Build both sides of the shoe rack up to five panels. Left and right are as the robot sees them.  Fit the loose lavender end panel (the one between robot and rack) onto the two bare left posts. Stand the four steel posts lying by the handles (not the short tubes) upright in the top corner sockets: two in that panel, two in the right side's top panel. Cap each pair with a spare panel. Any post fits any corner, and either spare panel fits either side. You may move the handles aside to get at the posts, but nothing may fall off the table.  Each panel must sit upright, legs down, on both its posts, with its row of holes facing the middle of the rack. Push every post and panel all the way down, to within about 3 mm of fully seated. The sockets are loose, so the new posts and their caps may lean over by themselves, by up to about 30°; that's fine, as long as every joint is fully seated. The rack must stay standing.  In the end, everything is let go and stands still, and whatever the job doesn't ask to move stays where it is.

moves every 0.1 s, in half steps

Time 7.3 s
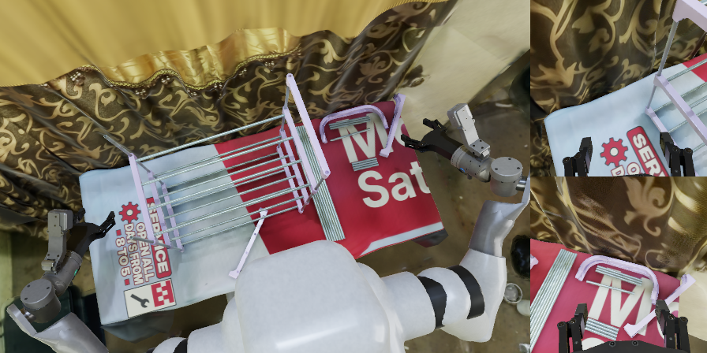C576 R601733341452557566581501558072e615713222 L391737283509559580599500490073e436712169

R490490505507498498500 L509508490500502500460
R480482511514494494500 L521518479500502500460
R460466522524488488500 L538534461498504499467
R448456529533486487500e498502499 L550544448498506499486
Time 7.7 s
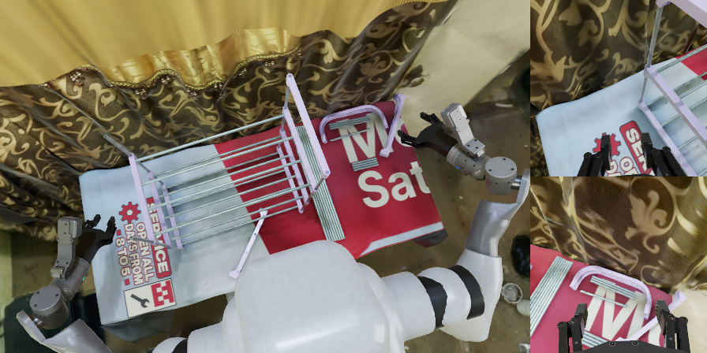C576 R597728345452551571578488561072e614714222 L396741278511559580599500487031e442712165

R434442535542482483500e495504503 L563556433498508499495
R427440535545478480500 L573564421498508499500
R422434540547476480500 L579568414499508498500e581460436
R420432540550476479500 L579568412499510498500e575452442
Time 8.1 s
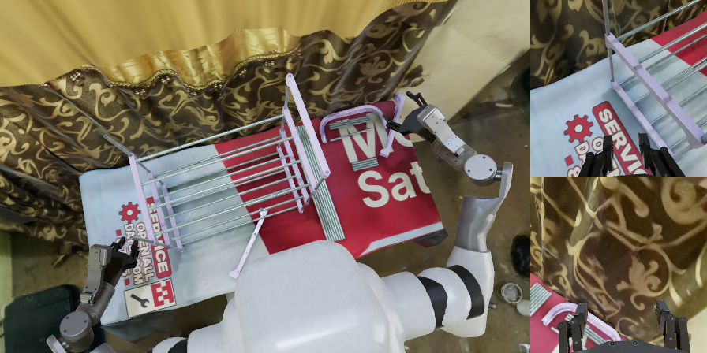C576 R583715353447534578564456563072e613715224 L410753263516558580598501480028e457707154

R419430537550476479500 L583570413499510496500
R418428533548476478500 L586570417500510494500
R420428525548476478500 L595570431499508496500
R419426521548476478500 L603570446499508496500e544454471
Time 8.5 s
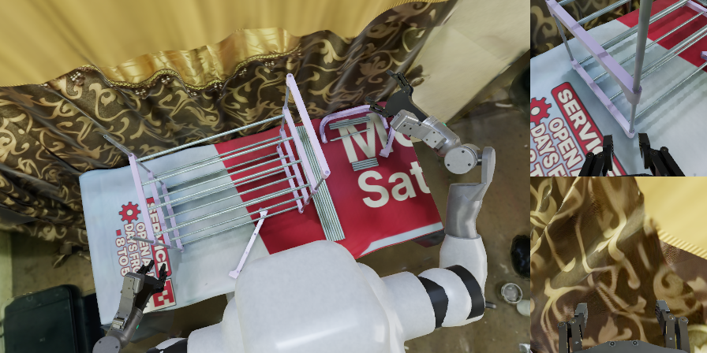C576 R567700359438515577545426551072e613716232 L428766249522557579596500473028e471699148

R419426514548474478460 L613564468497508495500e530458475
R417422507548474478460 L619566476495510495500
R418424502547476480472 L624556490497510497500
R416422495547474480491 L623554492496510499500e516474488
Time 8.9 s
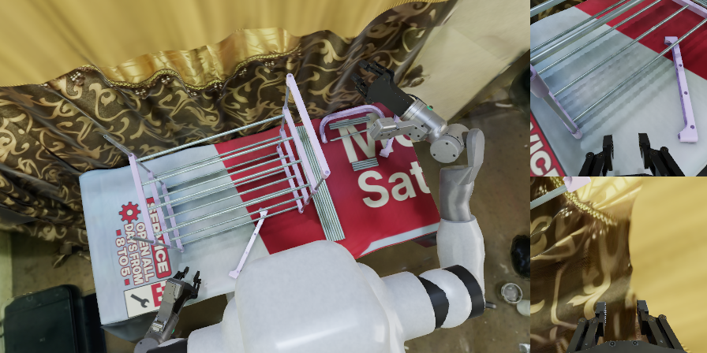C576 R550685360426501567524407528033e614715243 L450779245527559576594499467028e477694145

R426430491540476482500 L623548493496510501500e501470484
R434434490536480483500 L624548488493512502500
R447446489529484485500 L607546495493510502500
R454454487526486489500 L589548503495506503500e487506501
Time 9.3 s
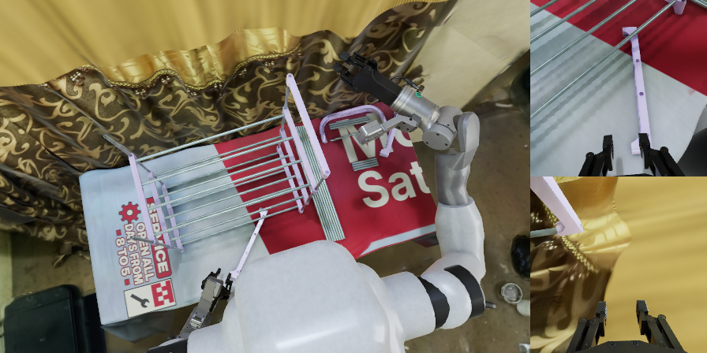C576 R538673357417495556511401507032e614713252 L472788244530563572592500461028e479691144

R467466491519490493500 L559548511498504501500e464518502
R475476493512492495500 L548550507496506499500
R487488496507496498500 L524540511
R494496498 L513530512e474522509
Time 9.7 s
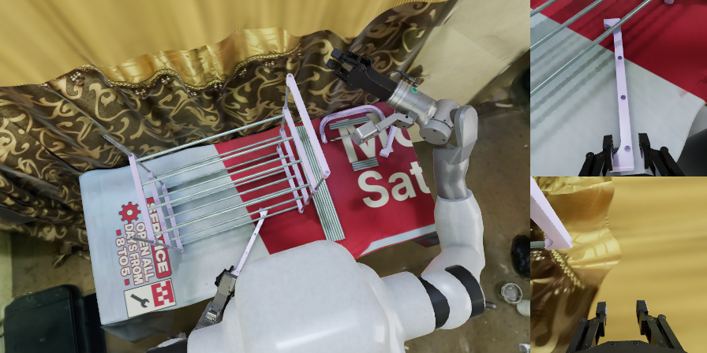C576 R534669356415493552508400499032e614712256 L479796245531565570591500459028e476695145

L504516507e474512503
L504506499
hold
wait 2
L503504503
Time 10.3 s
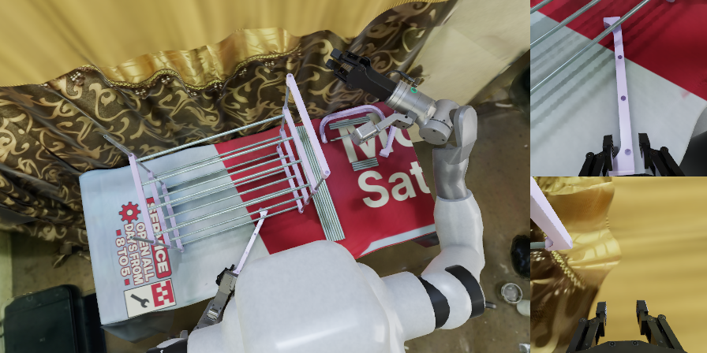C576 R534669356415493552508400499032e614712256 L480798246531564570591500459028e473696146

L504506507
L504506509
L502504507e479506502
L504506507e477506502
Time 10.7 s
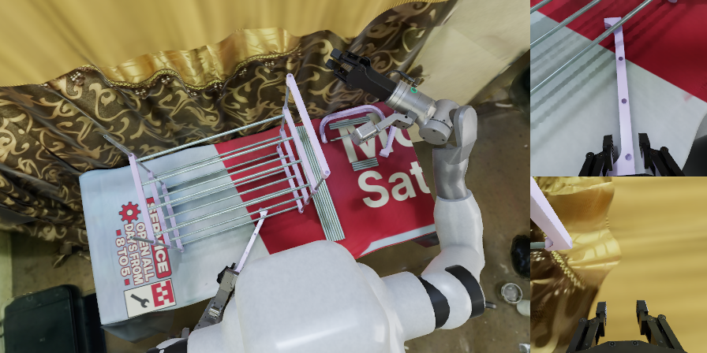C576 R534669356415493552508400499032e614712256 L480799248531564570591500459028e471698146

L506506508
L505506510
L502504507
L502506507
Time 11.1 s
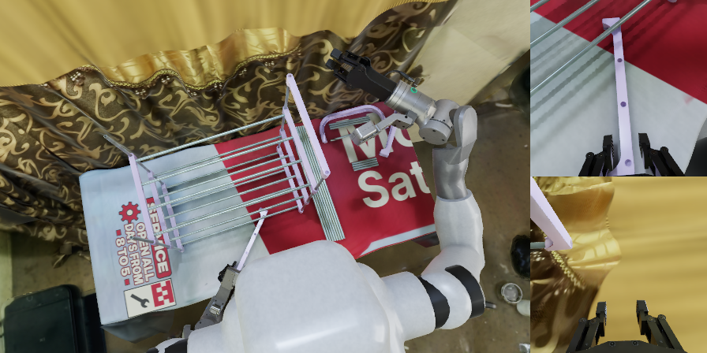C576 R534669356415493552508400499032e614712256 L481800249532564570591500459028e469699147

L504506507e488508505
L504506509e486508504
L505506505
L504506507
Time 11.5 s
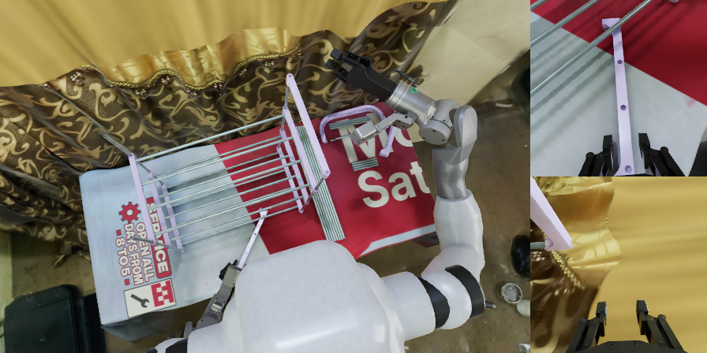C576 R534669356415493552508400499032e614712256 L482802250531564570591500459028e468700148

L504506509
L504506509
L504504507
L504506507
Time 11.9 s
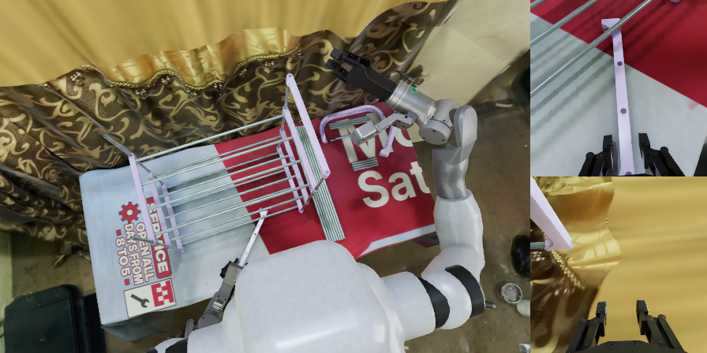C576 R534669356415493552508400499032e614712256 L482803251531565570591500459028e468701149

L504506509
L504506509e490508507
L504504507e488506505
L501506502
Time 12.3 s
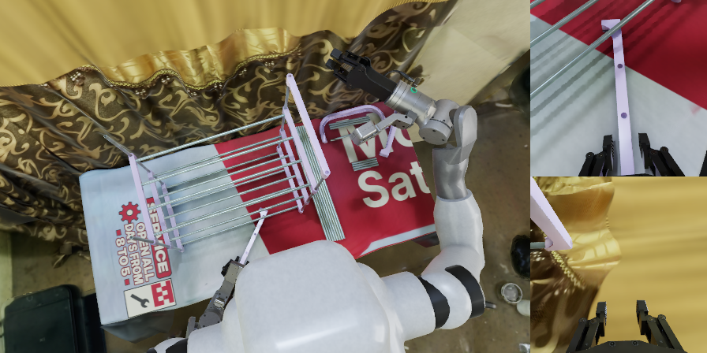C576 R534669356415493552508400499032e614712256 L483804253531565570591500459028e467703150

L499508502
L499508502
L499508502
L501508502
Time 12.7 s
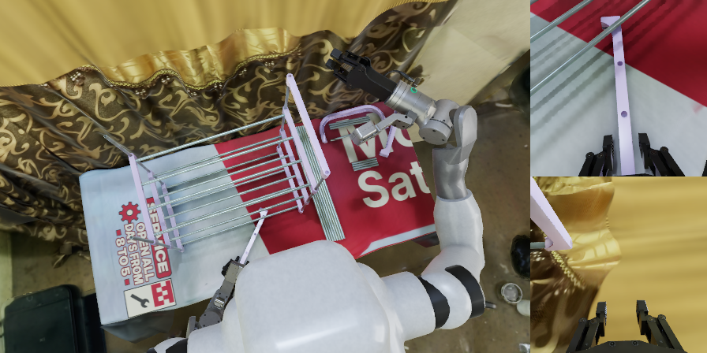C576 R534669356415493552508400499032e614712256 L483805253531564570591500459028e467704151

L499508502
L500500500
L500500500500500500500
hold
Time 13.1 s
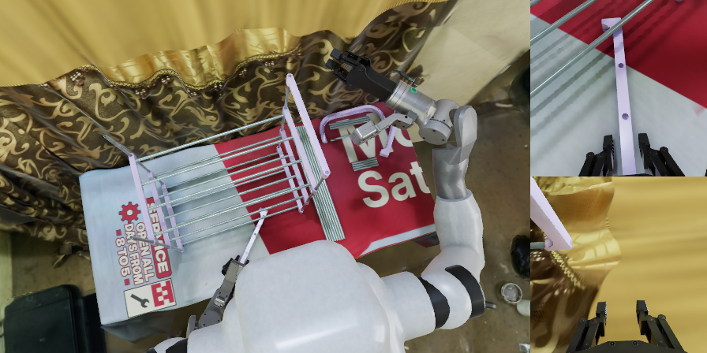C576 R534669356415493552508400499032e614712256 L483805254532564570591500459028e467704151

hold
hold
hold
L501500498500500500473
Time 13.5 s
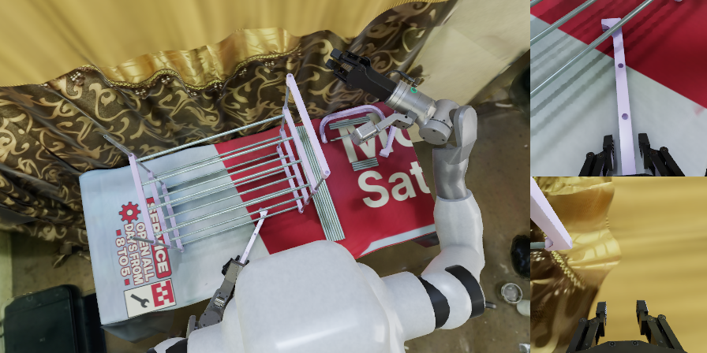C576 R534669356415493552508400499032e614712256 L483805254532564570591500459022e467704151

L499500496499500502473
L499500498499500502484
L501500498500500500489
L501500498500500500489
L501500498500500500489
L497500482
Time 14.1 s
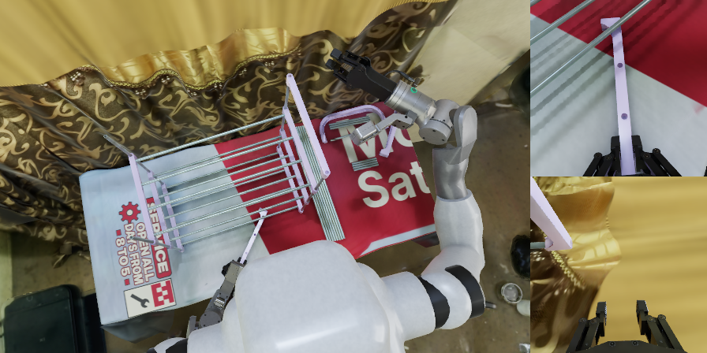C576 R534669356415493552508400499032e614712256 L483805253531564570591501459013e467703150

L493500467
L485500444
L482500432
L479492427
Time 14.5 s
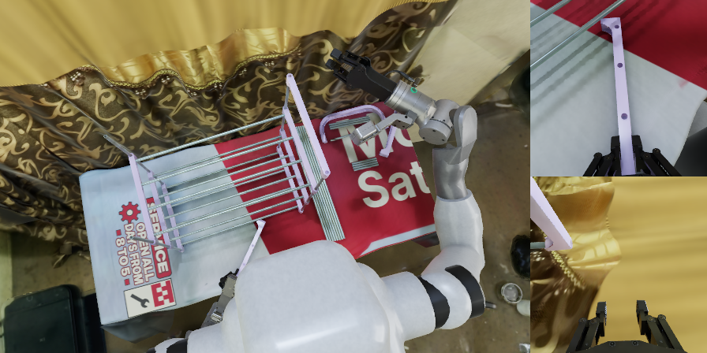C576 R534669356415493552508400499032e614712256 L481804242532564570591501459013e465697146

L478482431
L456470427501500504490
L436462419502500507490
L413462413502498509490
